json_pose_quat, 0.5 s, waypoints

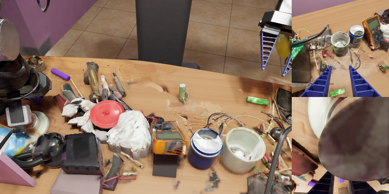R 316 -342 14, -26 -9 -96, 30 -96 0, 26. L 304 229 170, 74 -29 -61, -36 -93 0, 38. Camera 674 4 501, -63 -8 -78, -11 99 -1
{"right": {"position": [0.316, -0.342, 0.014], "rotation": [0.023, 0.979, 0.148, -0.138], "gripper": 0.026}, "left": {"position": [0.304, 0.229, 0.170], "rotation": [0.082, 0.881, -0.166, 0.435], "gripper": 0.038}}

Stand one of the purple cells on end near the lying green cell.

{"right": {"position": [0.316, -0.343, 0.048], "rotation": [0.016, 0.984, 0.150, -0.090], "gripper": 0.000}, "left": {"position": [0.304, 0.229, 0.169], "gripper": 0.039}}
